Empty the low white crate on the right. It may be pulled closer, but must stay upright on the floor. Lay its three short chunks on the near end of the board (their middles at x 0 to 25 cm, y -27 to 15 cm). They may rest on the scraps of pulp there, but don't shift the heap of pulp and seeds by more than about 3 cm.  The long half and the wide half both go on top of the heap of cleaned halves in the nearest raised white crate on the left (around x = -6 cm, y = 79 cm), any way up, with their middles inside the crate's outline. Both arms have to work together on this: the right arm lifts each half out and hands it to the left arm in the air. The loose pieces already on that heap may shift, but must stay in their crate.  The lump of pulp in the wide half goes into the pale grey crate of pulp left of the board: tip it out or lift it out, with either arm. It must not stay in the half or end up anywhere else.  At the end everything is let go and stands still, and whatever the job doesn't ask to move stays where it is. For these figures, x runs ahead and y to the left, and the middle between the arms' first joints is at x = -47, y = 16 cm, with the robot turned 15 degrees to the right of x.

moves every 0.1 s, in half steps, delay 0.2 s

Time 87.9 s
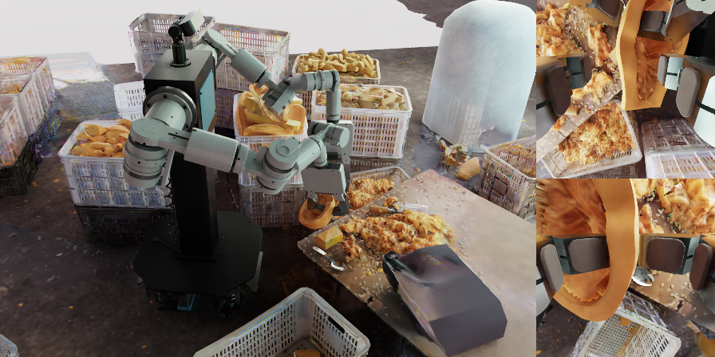C535 R562800618521597515592486462004e503691528 L563778635504599484401506510102e521703715

hold
hold
hold
hold
hold
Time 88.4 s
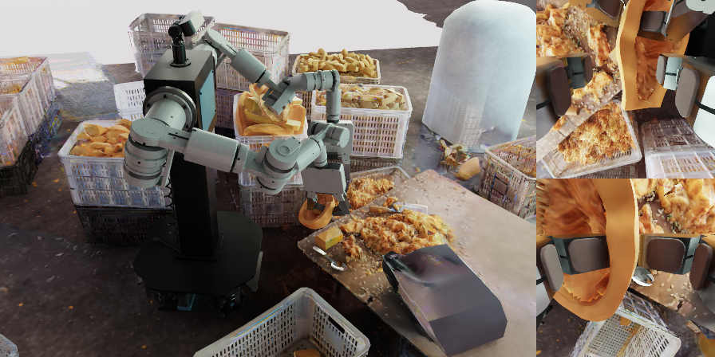C535 R562800618521597515592486462004e503691528 L563778635504599484401506510102e521703715

hold
hold
hold
hold
hold
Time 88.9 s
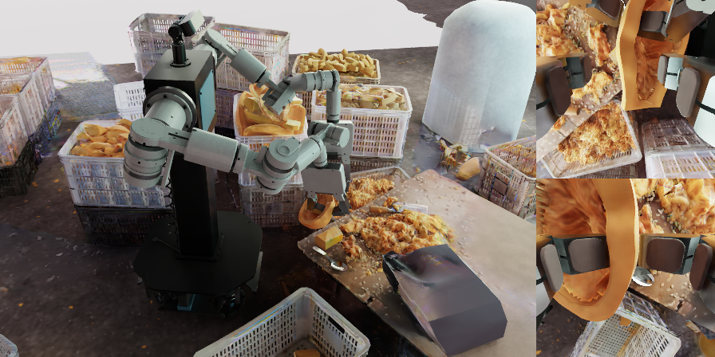C535 R562800618521597515592486462004e503691528 L563778635504599484401506510099e521703715

hold
hold
hold
hold
hold
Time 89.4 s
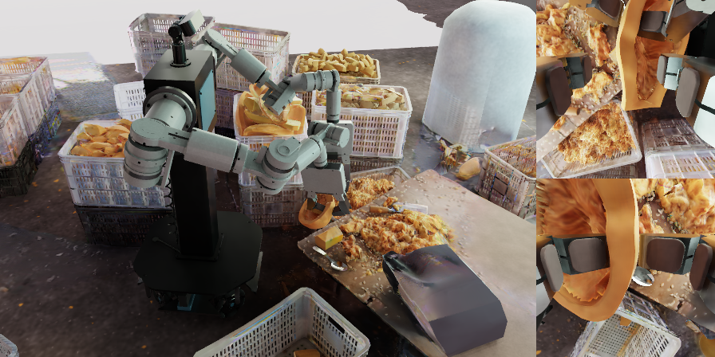C535 R562800618521597515592486462004e503691528 L563778635504599484401506510102e521703715

hold
hold
hold
hold
hold
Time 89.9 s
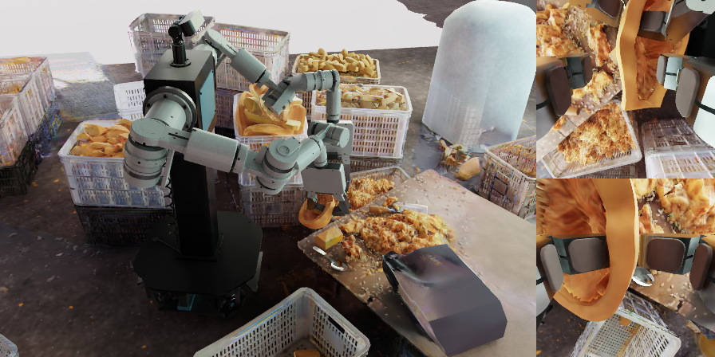C535 R562800618521597515592486462004e503691528 L563778635504599484401506510100e521703715

hold
hold
hold
hold
hold
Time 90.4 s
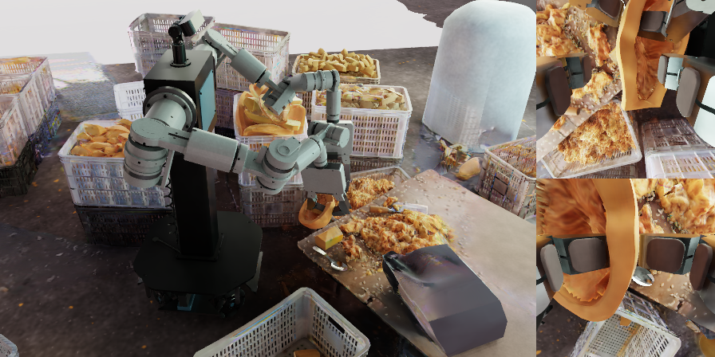C535 R562800618521597515592486462004e503691528 L563778635504599484401506510101e521704715

L502506496500500500479
L501514492500500500476
L499520490500500502482
L499524488500502502487
L501524488500502500509
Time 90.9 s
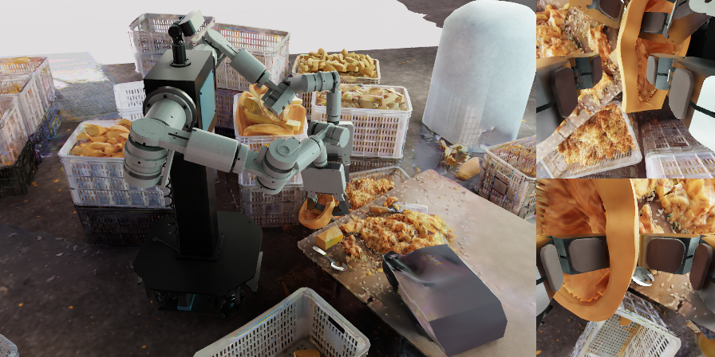C535 R562800618521597515592486462004e503691528 L563780634503599484401505510046e520704714

L499524490
L498516496
L500514498500500502506
L502518496
L500516498
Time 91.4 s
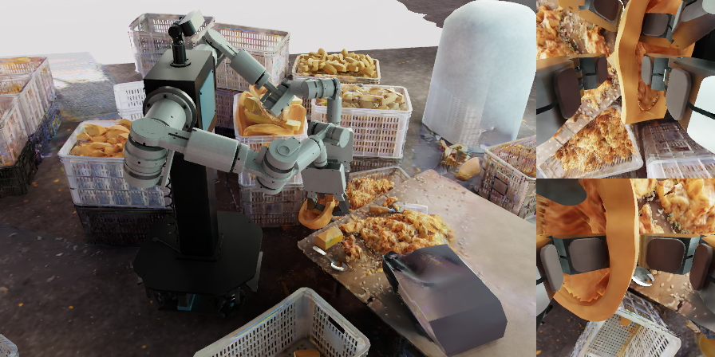C535 R562800618521597515592486462004e503691528 L563785632503599484401505511059e519706713

L500516498
L500516498500500500506
L500514498
L500506498500500500477
L500502500500500500479
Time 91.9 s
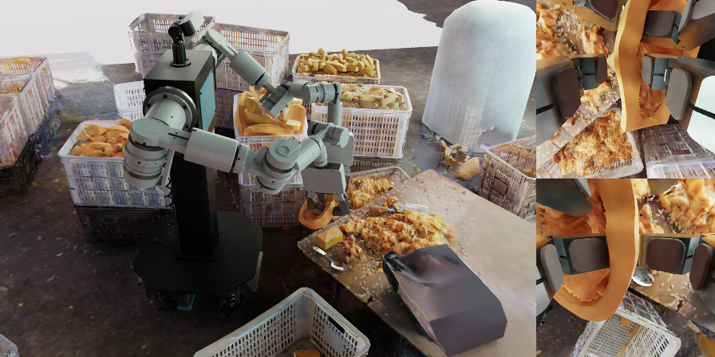C535 R562800618521597515592486462004e503691528 L563789631502599484401504511058e519707713

L502500498500500500494
L500500500500500500486
L500506500500500500493
L502510498
L500508498
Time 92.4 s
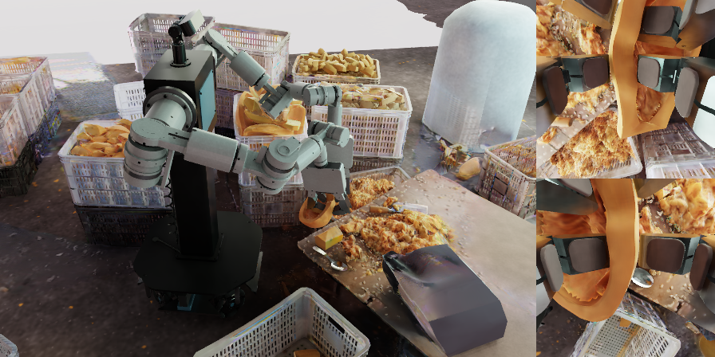C535 R562799619521596515592486462004e503691528 L562791631502599484401503511018e518708712

L500508498
L500508498
L500508498
L500508498
L500506500
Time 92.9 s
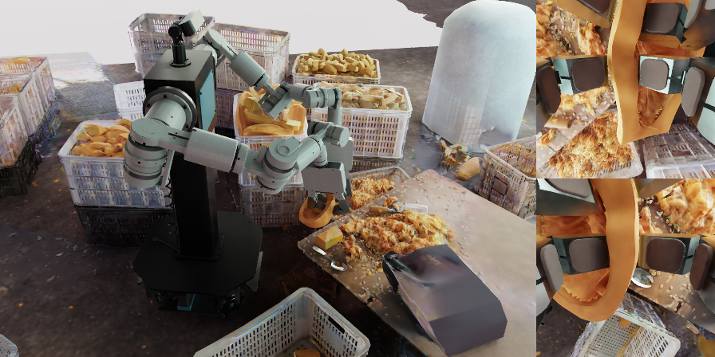C535 R562800618521597515591486462004e503691528 L563793631502599484401504511014e518708712

L500506500500500500494
L502506500500500500495
L500506498500500500495
L500506498500500500495
L500506500
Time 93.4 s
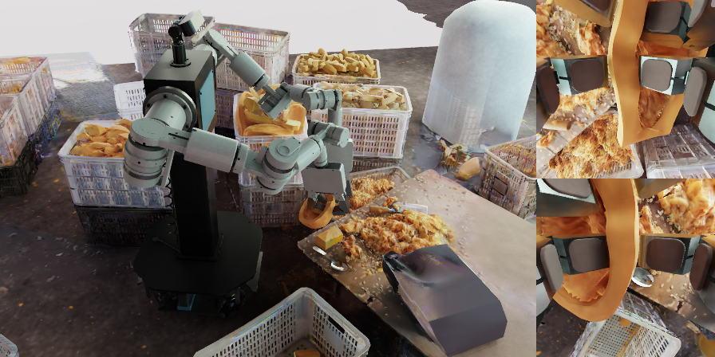C535 R562800619521597515592486462004e503691528 L563795631502599484401503511006e518709712

L500504500
L500504498
hold
L500504500
L500504500
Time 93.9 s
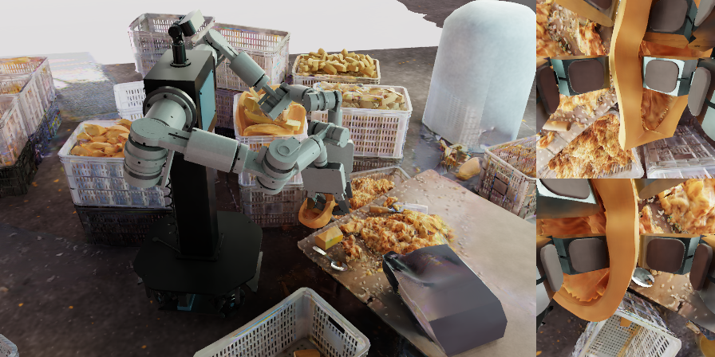C535 R561800619521597515592486462004e503691528 L563796631502599484401503511005e518709712

L500504498
L500506498
L500506500
hold
hold
hold
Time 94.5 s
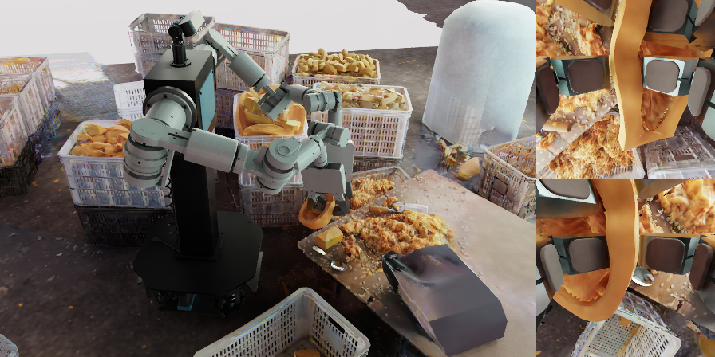C535 R562800618521597515591486462004e503691528 L563796630502599484401504512005e517710712

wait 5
R498496500500500500514
R498494500
R498488498500500500506
R498484496500500500491
R498482496
R498480496
R498476496500500500515
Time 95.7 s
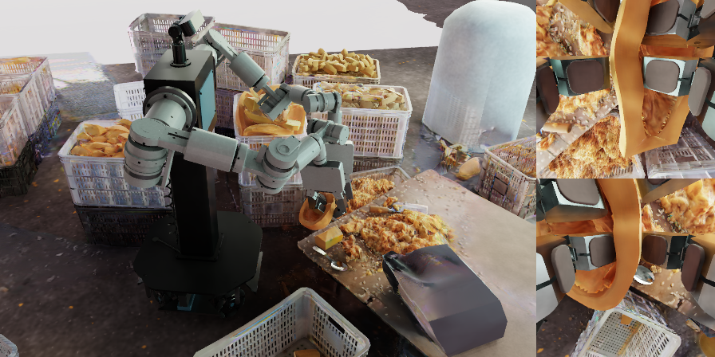C535 R560797618521597515592486462010e503690528 L564795629503599483401505512005e517710712

R496472496500500500515
R500500500500500500505
R500500500
R492492501500500502505
R500492500
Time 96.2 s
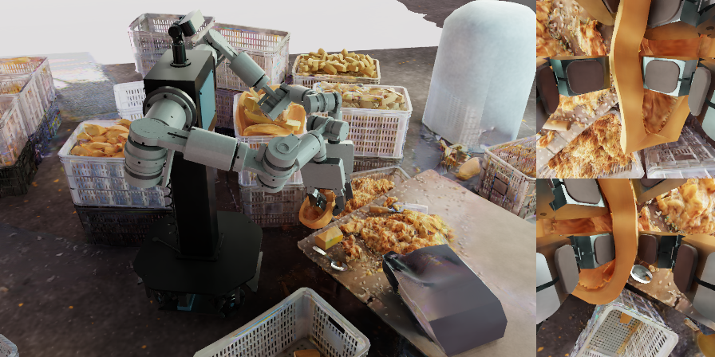C535 R559796617520597514592487463020e503689527 L563797630502599485401503511005e517710712

hold
R500500500500500500521
R500500500500500500514
hold
hold
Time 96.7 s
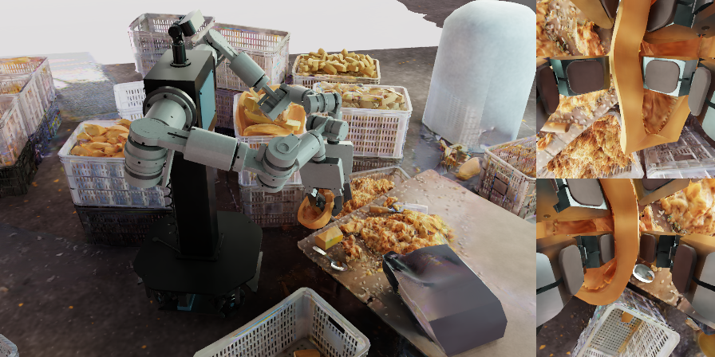C535 R559794618520597515592487463038e503689527 L563797631501599485401503512005e517710712

hold
hold
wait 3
R498488496500500500523
R496478496500500500523
R498472496500500498507
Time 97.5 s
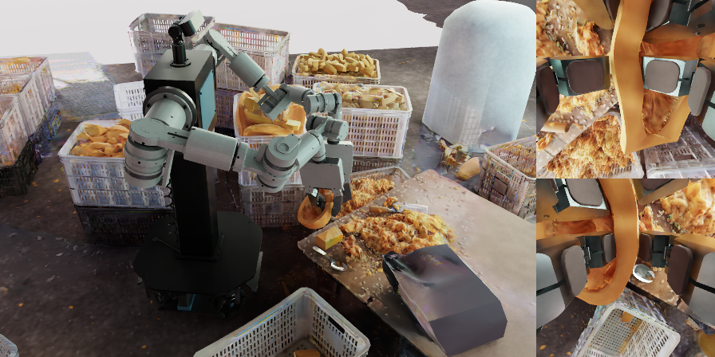C535 R559794618520597515592487463051e503688527 L563797631501599485401503512005e517710712

R496472496
R495474494500500500535
R495474494500500500533
R498484498500500500511
R500494500
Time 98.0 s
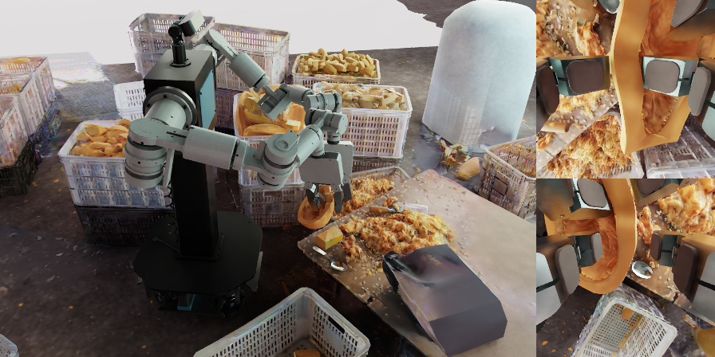C535 R557787617520597515592486463090e504685525 L563797631501599485401503512005e517710712

hold
hold
hold
hold
hold
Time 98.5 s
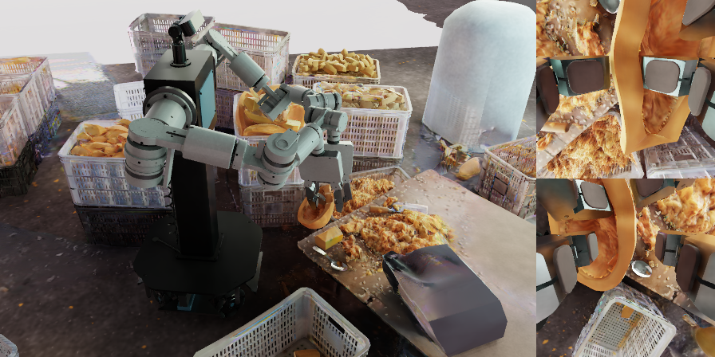C535 R557786617520597515592486463089e504685525 L563797631501599485401503512005e517710712

L509504513504498498496e500502500
L532510555515490492496e499496494
L559510609533480487496e501490486
L582496655546472479496e502482476
L597466683554466473496e501478474
L597432701557462466496e501476472
L587394702558460460496e501476472
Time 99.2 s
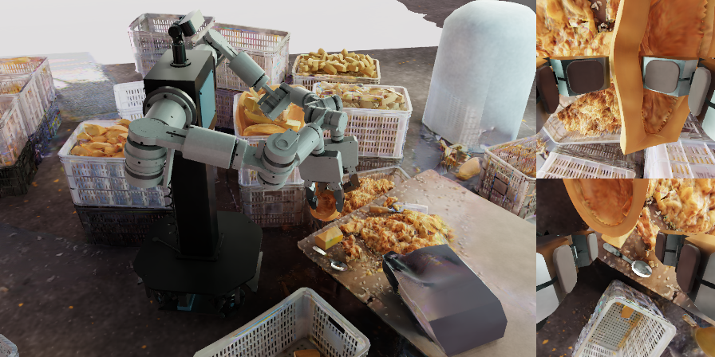C535 R557786617520597515592486463089e504685525 L580796663517597519402518494005e517707708

L568370682554460458496e499476472
L550350658550464459496e499476472
L528354624540468462496e498480476
L513378585531476469496e498484482
L505424546518488482496e499490490
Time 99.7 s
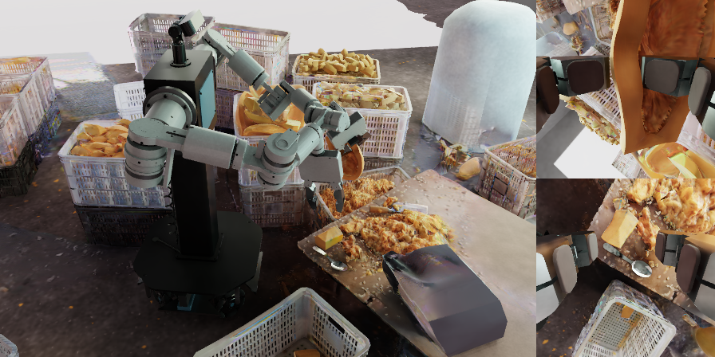C535 R557786617520597515592486463089e504685525 L597761709532565569422560479005e517701701

L502470516507496493496e500496498
L500494504
hold
hold
hold
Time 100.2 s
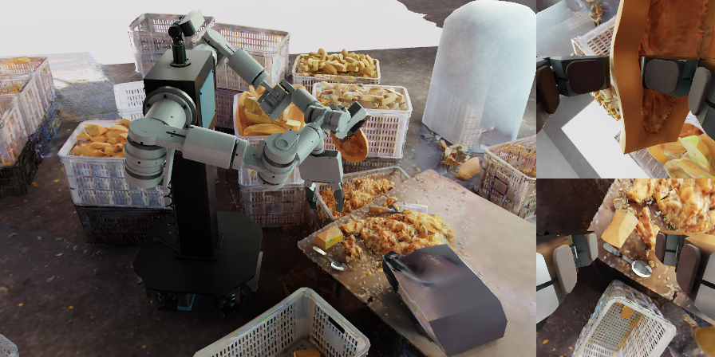C535 R557786617520597515592486463089e504685525 L597752715533557575429567480005e517700699

L500502504502498498496e498504502
L504506518503496494496e496514504
L508512537507492487496e493528509
L510518555512488481496e489540509
L507520568516488476496e483550512
L508520576519488470496e478560516
L506520580525490467496e471566515
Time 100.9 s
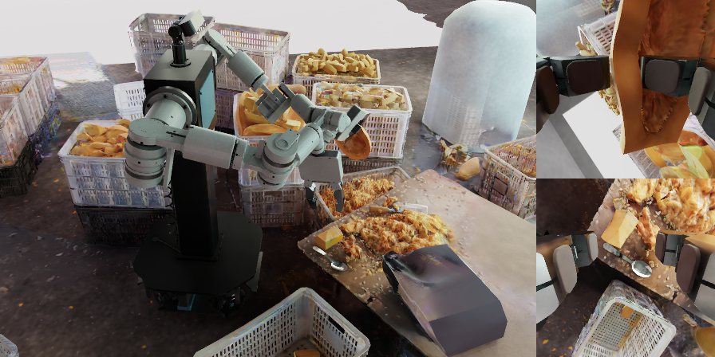C535 R557786617520597515592486463089e504685525 L600754725535545582442579482005e514707700

L504516576529494465496e467570515
L498516564529500465496e462572518
L497514551531508467496e456576522
L497512534531514467496e450576523
L497516512531522469496e446572521
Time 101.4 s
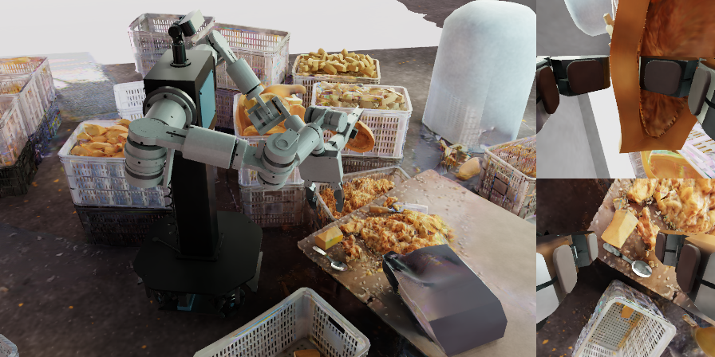C535 R557786617520597515592486463089e504685525 L602756743543509590473596503005e505725705

L493524493529528473496e442568522
L491530475526532477496e442562522
L488540459522534484496e442556520
L485546447519536488496e443550518
L482550443515536492496e448544519
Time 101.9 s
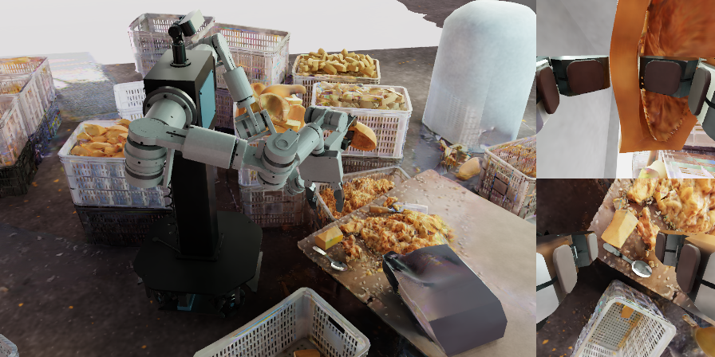C535 R557786617520597515592486463089e504685525 L601762739563475574502595530005e491741710

L479554446514532495496e453536515
L479548452510526497496e461526508
L482538460506520501496e471520513
L488524477502512500496e481514516
L495510492e492504505
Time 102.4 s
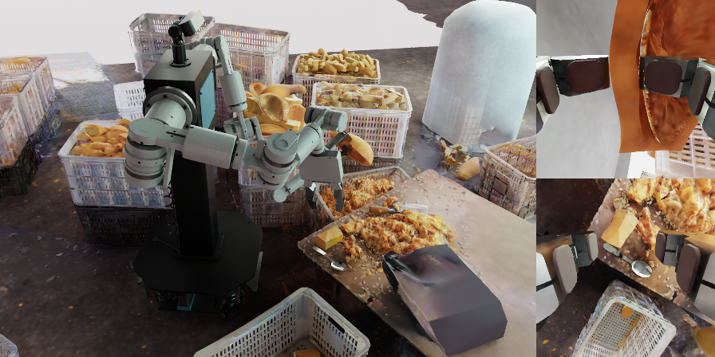C535 R557786617520597515592486463089e504685525 L596773726579466551516592537005e481750713

Le499502506
Le499504510
Le497504512
Le497504512
Le499504512
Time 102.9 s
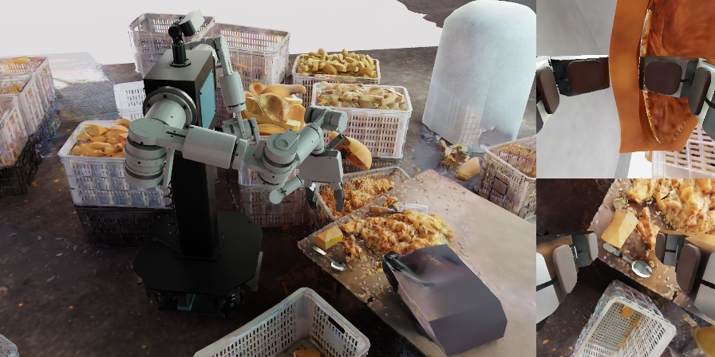C535 R557786617520597515592486463089e504685525 L596774724580465549518591537005e479751713

Le499504512
Le497504512
Le497504512
Le499504512
Le499504512
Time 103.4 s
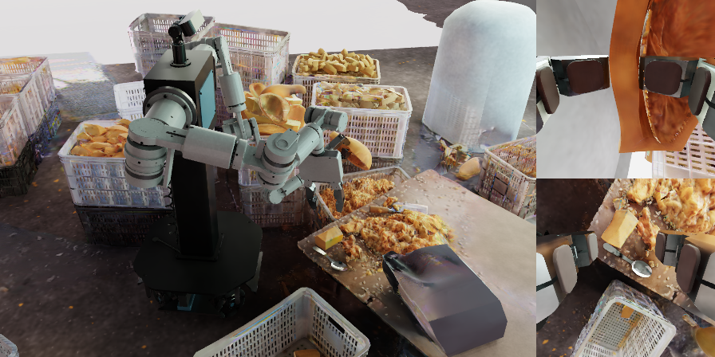C535 R557786617520597515592486463089e504685525 L596774724580465549518591537005e479751713

Le497504512
Le497504512
Le499504512
Le497504512
Le497504512
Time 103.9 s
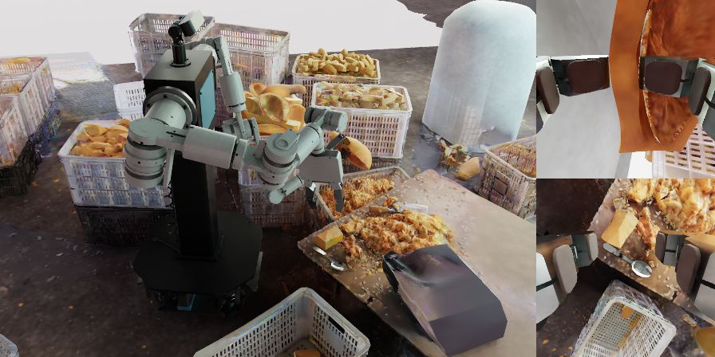C535 R557786617520597515592486463089e504685525 L596775725580465550517591537005e479751713

Le497504512
Le499504512
Le499504512
Le497504512
Le497504512
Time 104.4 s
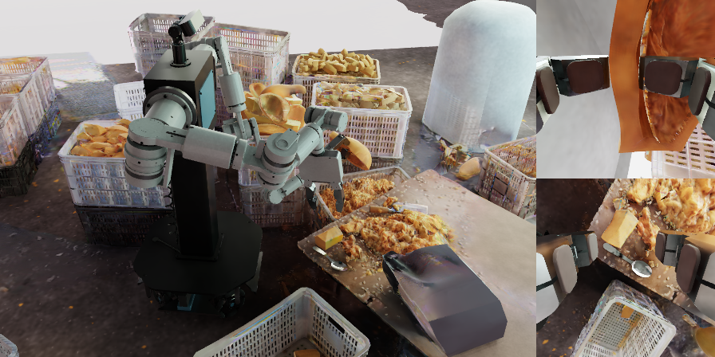C535 R557786617520597515592486463089e504685525 L596775725580465550517591537005e479751713

Le497504512
Le499504512
Le499504512
Le497504512
Le497504510
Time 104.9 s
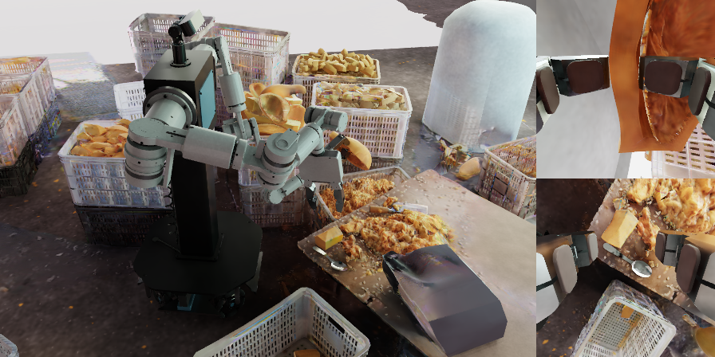C535 R557786617520597515592486463089e504685525 L596775725580465550517591537005e479750713

Le497504512
Le499504512
Le499504512
Le497504512
Le497504512
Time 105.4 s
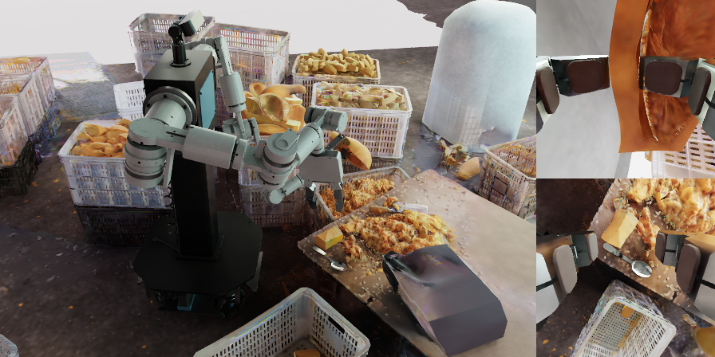C535 R557786617520597515592486463089e504685525 L596775725580465550517591537005e479750713

Le499504512
Le497504512
Le497504512
Le499504512
Le497504512
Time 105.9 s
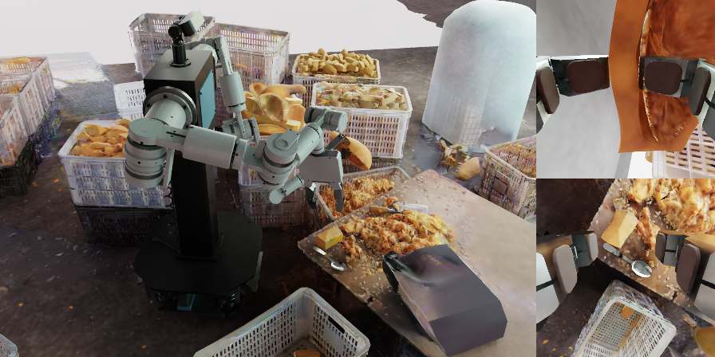C535 R557786617520597515592486463089e504685525 L596775725580465549517591537005e479750713

Le497504510
Le499504512
Le499504512
Le497504512
Le497504512
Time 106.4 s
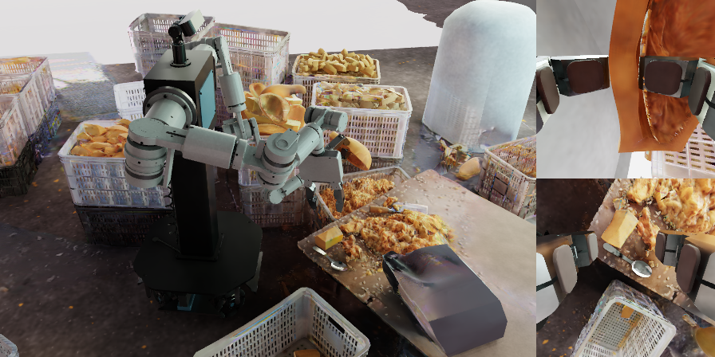C535 R557786617520597515592486463089e504685525 L596775725580465550517591537005e479750713

Le499504512
Le499504512
Le497504510
Le497504512
Le499504512
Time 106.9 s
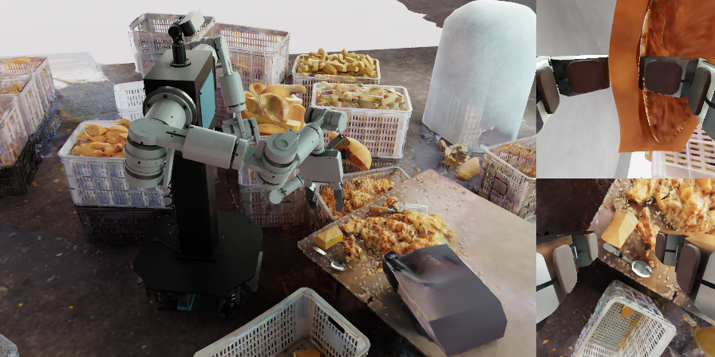C535 R557786617520597515592486463089e504685525 L596774724580465549518591537005e479750713

Le497504512
Le497504512
Le499504512
Le497504512
Le497504512
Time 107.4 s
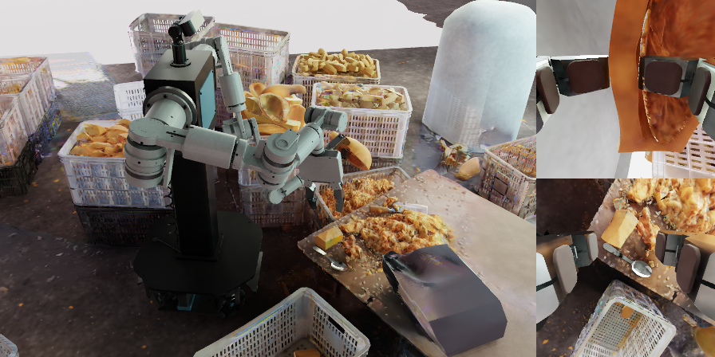C535 R557786617520597515592486463089e504685525 L596775725580465550517591537005e479750713

Le499504512
Le499504512
Le497504512
Le497504512
Le499504512
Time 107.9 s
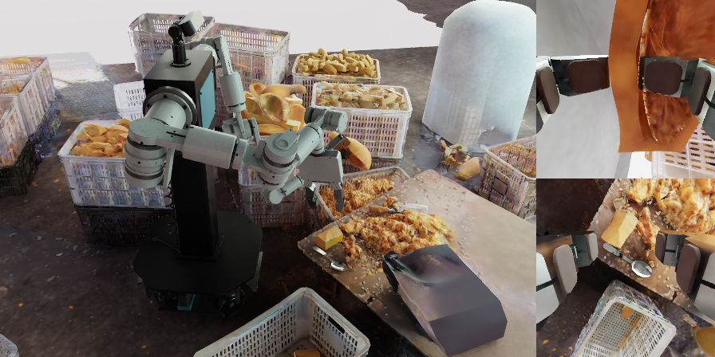C535 R557786617520597515592486463089e504685525 L596774724580465549518591537005e479750713

Le499504512
Le497504512
Le497504512
Le497504512
Le497504512
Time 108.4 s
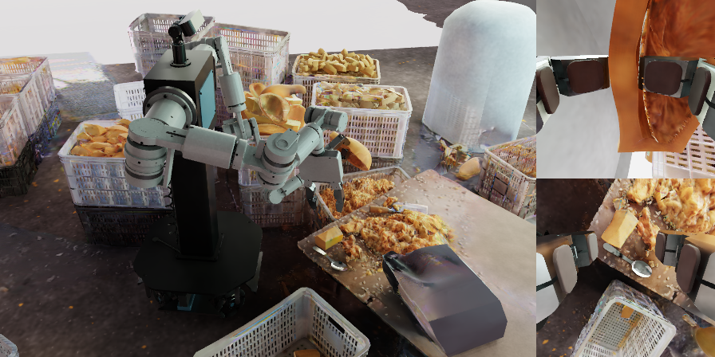C535 R557786617520597515592486463089e504685525 L596774724580465549518591537005e479750713

Le497504512
Le499504512
L510446495512498495496e511496513
L522332482536492478496e544478518
L520256476551486465496e567460511
L508296475541486470496e557462508
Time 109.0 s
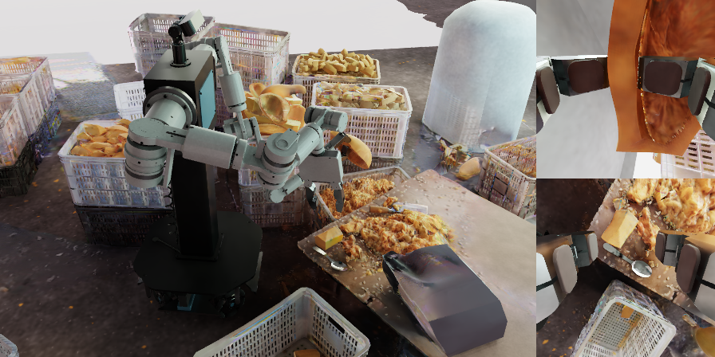C535 R557786617520597515592487463089e504685525 L598759723576454547522585548004e482749715

L501418492515494486496e524482502
L500482498
hold
hold
hold
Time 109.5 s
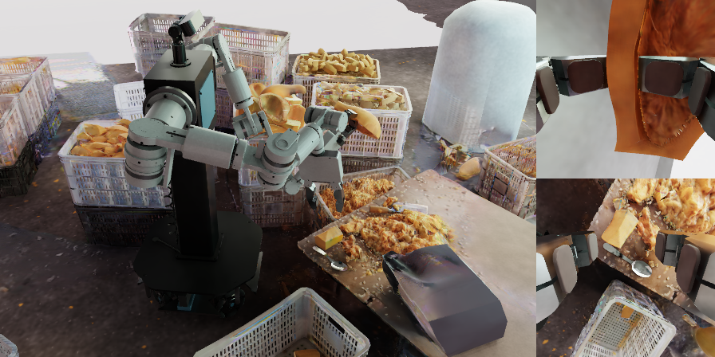C535 R557786617520597515592487463089e504685525 L599734720566437541529571564004e490744716

hold
L500500500496502498496e500498496
L500500500487512491496e500500498
L500498500476524484496e500500504
L500498500470530481496e499502510
L500498498468532479496e499502508
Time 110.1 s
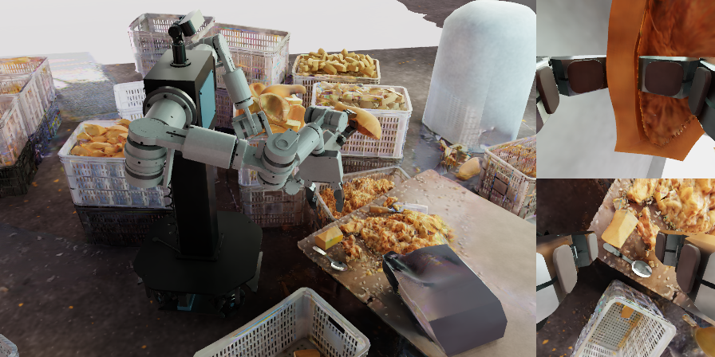C535 R557786617520597515592486463089e504685525 L599734720566437541539575554004e490744716

L500500500472526483496e499502506
L500500500483516490496e499502508
L500500500492508497496e499502508
hold
hold
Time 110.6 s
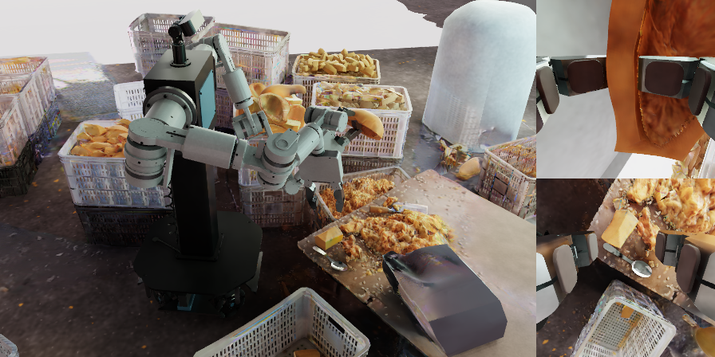C535 R557786617520597515592487463089e504685525 L599733720566437541556577529004e490744717

hold
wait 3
L501498506498496500496e503496494
L505490528494490501496e507492491
L508480556486480501496e512488495
L508476582478470502496e517482490
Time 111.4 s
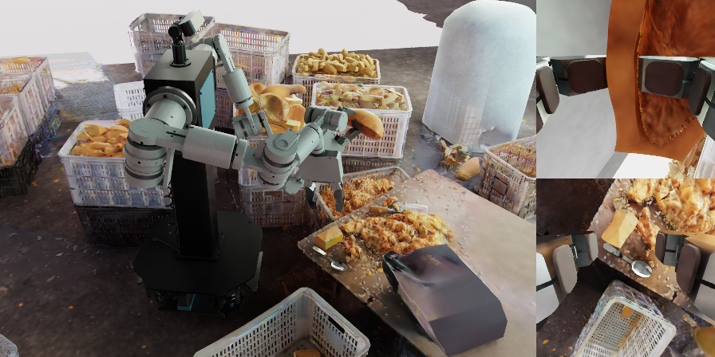C535 R557786617520597515592487463089e504685525 L599733722565438544556578528004e491744718

L504476604470464505496e523478490
L500480621462460506496e527474491
L491492628454456507496e529468485
L481508629447454511496e532464481
L474522617439456514496e531462485
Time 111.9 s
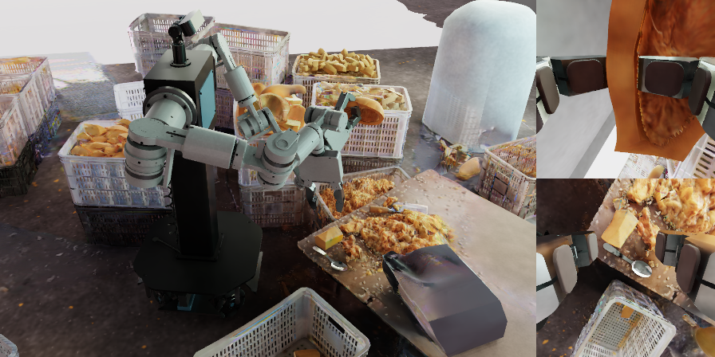C535 R557786617520597515592487463089e504685525 L599729752545460580541589521004e497738716

L466540602435460515496e530460483
L463556576431466513496e528458483
L463568552425472514496e528456481
L468572521423480512496e524456478
L473572493422486508496e522454476
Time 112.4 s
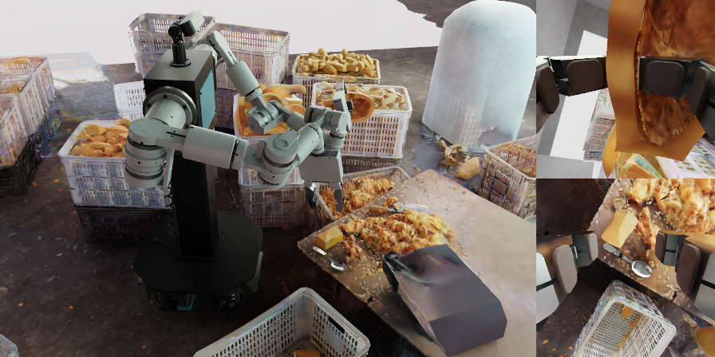C535 R557786617520597515592487463089e504685525 L589742776514522596525593475004e505727710

L483568468422490504496e522452476
L491558449428496499496e518454476
L500544436431502495496e514460475
L505532429437504492496e512460475
L513516424445506489496e510460477
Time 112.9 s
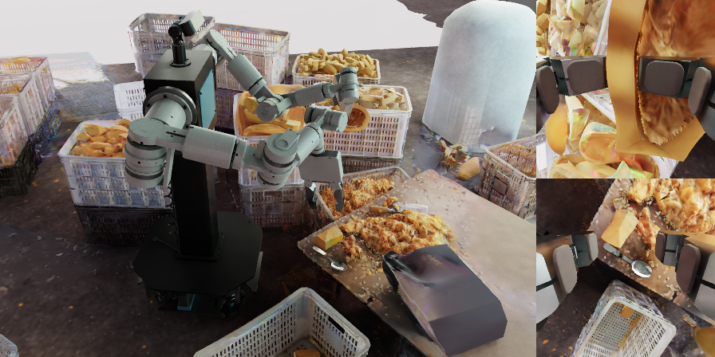C535 R557786617520597515592487463089e504685525 L585759766507580560524557422004e509716705

L515506428453506489496e508466479
L512500439461506488496e504472483
L513492448469506487496e503476486
L510492463477504490496e503482490
L506494479485502495496e504488496
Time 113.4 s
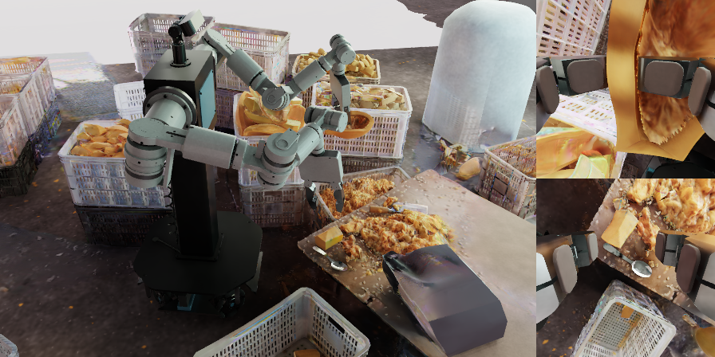C535 R557786617520597515592487463089e504685525 L587762749518596522523518404004e511709700

L503496494e502494498
hold
hold
hold
hold
